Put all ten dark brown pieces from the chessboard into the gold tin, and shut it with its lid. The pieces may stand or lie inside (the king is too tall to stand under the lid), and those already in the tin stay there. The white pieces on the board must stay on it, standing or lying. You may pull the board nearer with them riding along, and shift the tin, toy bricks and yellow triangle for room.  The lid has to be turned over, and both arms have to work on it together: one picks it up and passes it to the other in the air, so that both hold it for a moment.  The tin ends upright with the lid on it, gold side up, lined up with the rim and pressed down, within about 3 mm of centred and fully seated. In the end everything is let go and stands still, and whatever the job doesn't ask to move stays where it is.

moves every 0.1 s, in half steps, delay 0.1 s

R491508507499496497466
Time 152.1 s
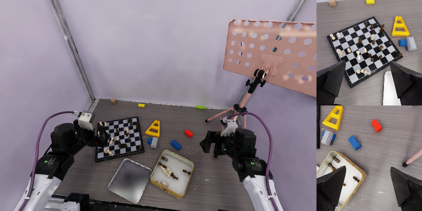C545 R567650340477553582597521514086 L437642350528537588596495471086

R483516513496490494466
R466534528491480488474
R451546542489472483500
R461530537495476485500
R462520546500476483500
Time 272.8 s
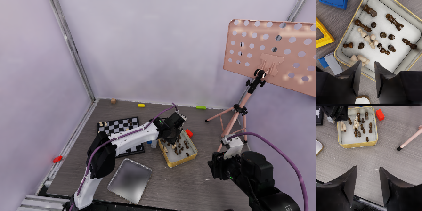C545 R562638313479552583597500525045 L526676361533582546580502440026

L435486525505494493500
L420498522504492495500
L433500520501494496500
L433500520503494497500
L432502518504496495500
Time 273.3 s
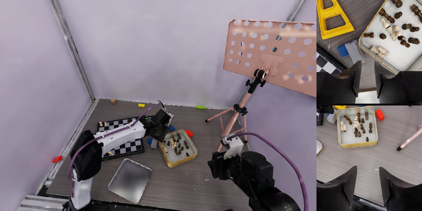C545 R562638313479552583597500525045 L509674365529582549584502446026

L417510510501496496500
L430506511
L432500516503494497500
L434502512503496497500
L419512506501496498500
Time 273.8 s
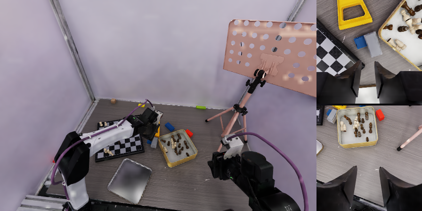C545 R562638313479552583597500525045 L495674366528582550586501450026

L431512507
L431508507501496498500
L432510505501496498500
L417516499
L430514500501496498500
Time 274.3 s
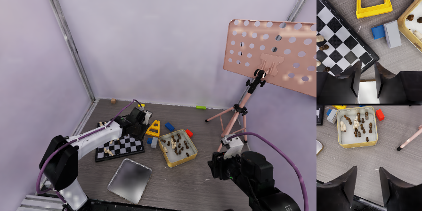C545 R562638313479552583597500525045 L482675366526583550588501453026

L430512500503498499500
L432512501503498499500
L418518498500498500500
L432516501
L441516500501498498500
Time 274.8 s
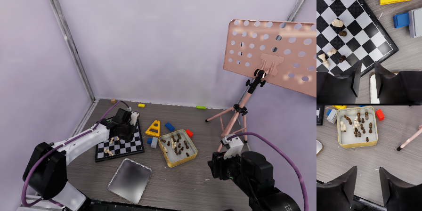C545 R562638313479552583597500525045 L466676365523583550591501457026

L449516499
L448520496498500499500
L451516499
L464514500
L472516496
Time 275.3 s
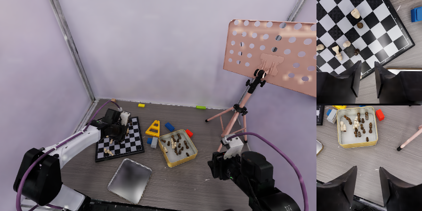C545 R562638313479552583597500525045 L454677365521583551592501461026

L476518495498502499500
L480516497
L480516497
L480516497
L478516496499500497500
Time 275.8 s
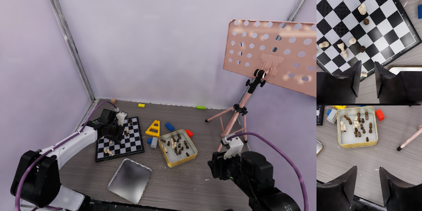C545 R562638313479552583597500525045 L450677365521583551592501461026

L484514496
L491514497
L496512499
L498514499
L496514499
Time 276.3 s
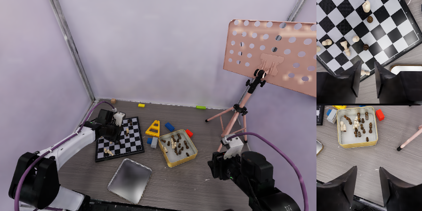C545 R562638313479552583597500525045 L447678364521583551592501461026

L496514499
L496512499
L500508500
L503502503
hold
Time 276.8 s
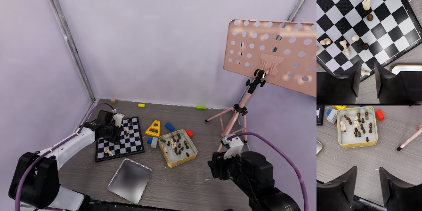C545 R562638313479552583597500525045 L447679364521584550592500461026

hold
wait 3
L499512504
L497522508
L497542514
L496556518
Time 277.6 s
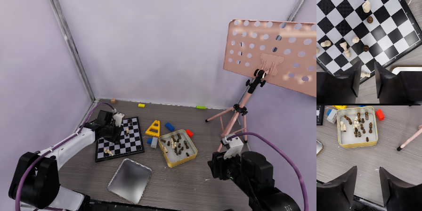C545 R562638313479552583597500525045 L447679365522583552592500461026

L496558518
L498548516
L502536518
L503530516
L502532511
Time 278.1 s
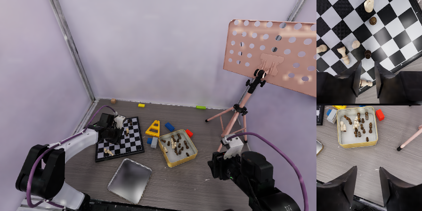C545 R562638313479552583597500525045 L447688367522583551592500461026

L501532509
L502524505
L502524505
L501524504
L501528503
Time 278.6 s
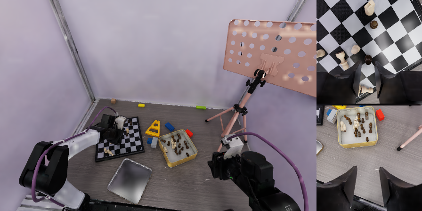C545 R562638313479552583597500525045 L447690369522583552592500461026

L502526501
L500520500
L500514500
L501514498
L499514497
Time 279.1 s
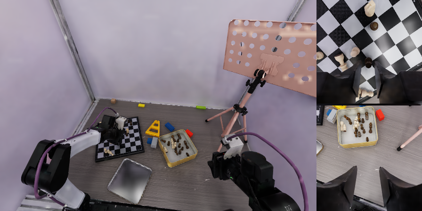C545 R562638313479552583597500525045 L447692369522582552592500461026

L499514497
L499514496
L499510496
L499504497
hold
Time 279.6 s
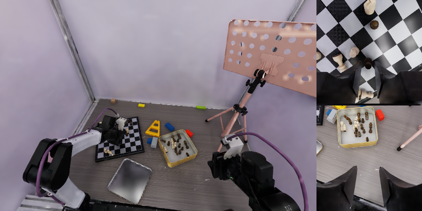C545 R562638313479552583597500525045 L447694369522583551592500461026

hold
hold
L502498501500500500479
L502498501500500500479
L502498501500500500486
L499498502500500500495
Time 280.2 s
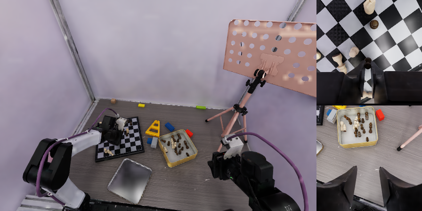C545 R562638313479552583597500525045 L447694369522584551592500461011

L499498502500500500495
L499498502500500500495
L499480502
L499462502
L504422501
L506384502
L533380497502508501490
L555394488502514501490
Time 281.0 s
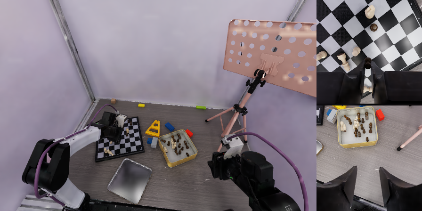C545 R562638313479552583597500525045 L448686371522584550592500461011

L570428477497516501490
L582464468492520504490
L582480473492518504490
L588490481495518502490
L562498487495512502490
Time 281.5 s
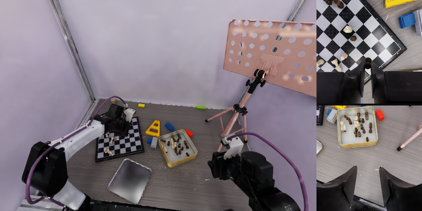C545 R562638313479552583597500525045 L462674369530582548585500448011

L562498487497512503490
L567492491499512502490
L586488493499516502490
L571490492499512502490
L568492489499512502490
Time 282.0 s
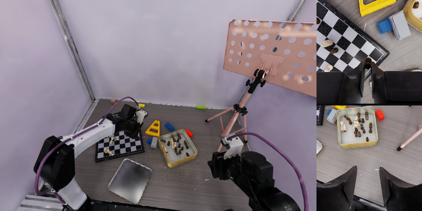C545 R562638313479552583597500525045 L477675368535583543578500437011

L566492484499512502490
L583490483499518502490
L569490485499514502490
L568492482499516502490
L566492477499516502490
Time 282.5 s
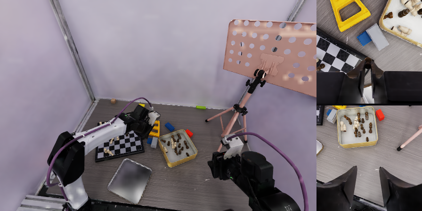C545 R562638313479552583597500525045 L490675366539583539570500429011

L582490473499522502490
L571490475499518502490
L570494470499520502490
L567494467499522502490
L580492461499526502490
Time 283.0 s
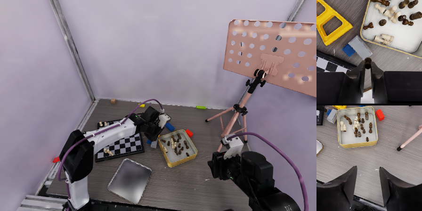C545 R562638313479552583597500525045 L504675363543583534562500422011

L568492465499522502490
L568492461499524502490
L566494460499524502490
L580492457499528502490
L566494460497524501490
